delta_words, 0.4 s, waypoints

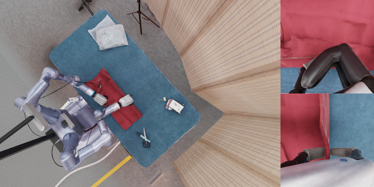R -98 1406 12, 4 100 4, 77 -5 64, 7, tips -5 104 110, -20 117 138, -22 84 85, -39 81 76, -54 84 60. L -328 1481 21, 1 100 -1, 68 -1 -74, 0, tips 0 103 106, 21 114 135, 25 84 89, 39 86 72, 55 87 60. Camera 1499, 0 100 5, 100 0 0

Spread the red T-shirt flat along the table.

R right 50 down 23 away 46 tipnear 1 ccw 2 tipleft 1 close 7t500500501i500500500 L left 5 down 5 away 3 tipaway 1 tipleft 1i500500500
